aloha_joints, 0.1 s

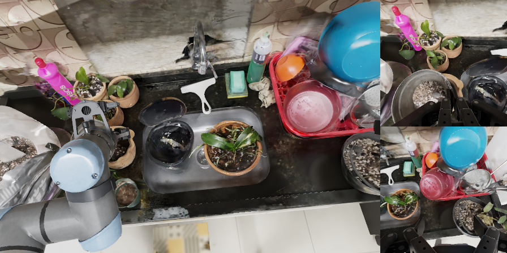R joints -73 -54 -113 -78 81 15, 373 -373 414, 45 -3 -89, 0 -100 3, 87. L joints -79 -61 -136 -39 97 -1, 415 282 276, 53 22 -82, 27 -96 -9, 7. Camera 154 6 895, 41 7 -91, 3 -100 -7
[-1.383, -1.067, -2.366, -0.679, 1.696, -0.022, 0.08, -1.268, -0.944, -1.969, -1.361, 1.415, 0.257, 1.00]

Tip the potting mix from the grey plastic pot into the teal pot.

[-1.381, -1.054, -2.364, -0.695, 1.696, -0.022, 0.00, -1.268, -0.944, -1.969, -1.361, 1.415, 0.257, 1.00]
